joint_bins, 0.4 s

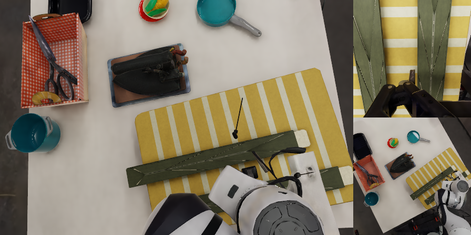R joints -38 -1 2 -145 1 143 -141, 369 -264 133, -1 1 -100, -97 -25 1, 70. Camera 441 -209 784, 16 18 -97, 3 -98 -18

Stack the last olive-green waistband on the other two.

128 133 128 127 128 134 128 199
